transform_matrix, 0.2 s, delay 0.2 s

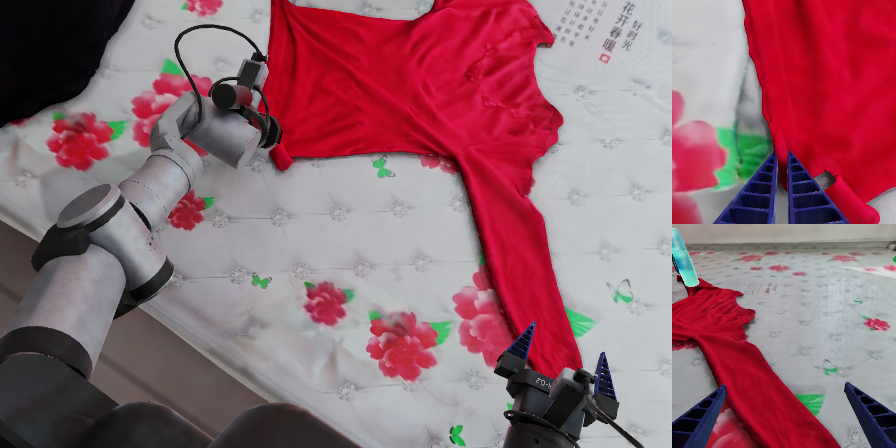R 445 -217 167, 95 14 -27, 14 -99 -1, 103. L 534 405 23, 48 14 -86, 27 -96 -1, 11. Camera 143 -14 1185, 25 16 -95, 54 -84 0
right matrix: 0.270 0.144 0.952 0.445 0.028 -0.990 0.141 -0.217 0.962 -0.012 -0.272 0.167; gripper: 0.103
left matrix: 0.834 0.268 0.482 0.534 0.230 -0.963 0.139 0.405 0.502 -0.005 -0.865 0.023; gripper: 0.011

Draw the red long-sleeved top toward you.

left matrix: 0.834 0.268 0.483 0.534 0.229 -0.963 0.139 0.404 0.502 -0.005 -0.865 0.023; gripper: 0.000
